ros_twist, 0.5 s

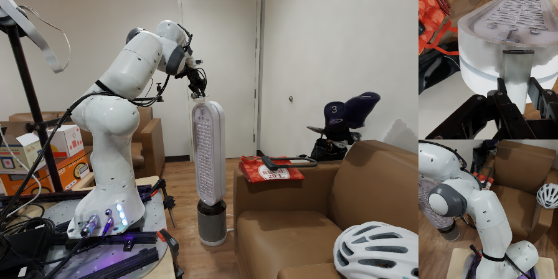R 462 608 397, 34 -9 -94, -49 83 -26, 31. Camera 115 -637 517, 28 91 -30, 95 -31 -4

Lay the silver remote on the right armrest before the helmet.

twist: {linear: {x: 0.000, y: 0.000, z: 0.000}, angular: {x: 0.00, y: 0.00, z: 0.00}}
gripper: {position: 0.000}
